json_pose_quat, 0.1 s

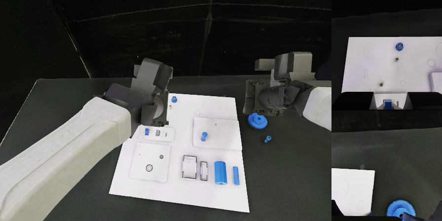R 475 -318 56, 60 -9 -79, -14 -99 1, 55. L 454 0 83, 58 -14 -80, -21 -98 2, 9. Camera 182 -21 533, 57 -1 -82, -7 -100 -4
{"right": {"position": [0.475, -0.318, 0.056], "rotation": [0.026, 0.945, -0.067, 0.320], "gripper": 0.055}, "left": {"position": [0.454, 0.000, 0.083], "rotation": [0.043, 0.945, -0.097, 0.311], "gripper": 0.009}}

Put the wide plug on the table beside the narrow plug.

{"right": {"position": [0.488, -0.276, 0.074], "rotation": [0.012, 0.941, -0.034, 0.336]}, "left": {"position": [0.444, 0.038, 0.108], "rotation": [0.030, 0.949, -0.097, 0.298], "gripper": 0.000}}
